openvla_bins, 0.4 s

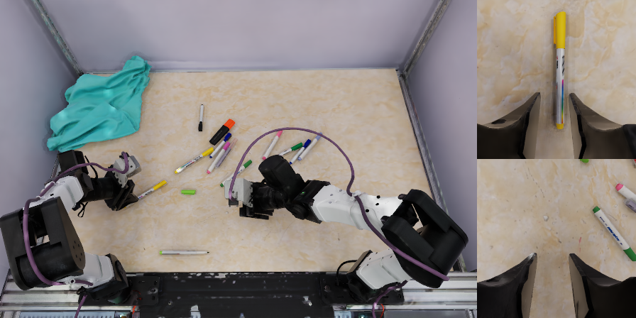R 19 122 960, -73 20 65, -1 -96 28, 38. L -304 98 1024, 59 -3 81, 59 70 -40, 30. Camera 969, -3 -49 -87

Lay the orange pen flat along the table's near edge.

128 128 128 128 128 128 111 129 131 132 128 128 128 91
